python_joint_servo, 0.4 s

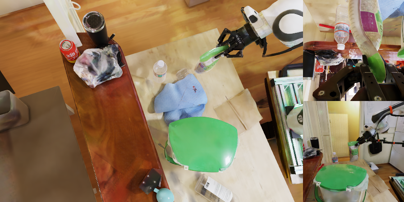R joints -1 -22 -37 -139 53 141 -95, 492 -256 287, 76 25 -60, -33 94 -2, 19. Camera 800 178 1283, -3 -25 -97, -100 8 1
arm.servo_j([-0.012, -0.388, -0.640, -2.419, 0.919, 2.459, -1.666])
arm.gripper.move(0.019)

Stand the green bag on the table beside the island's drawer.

arm.servo_j([-0.044, -0.467, -0.697, -2.500, 0.983, 2.557, -1.707])
arm.gripper.move(0.000)
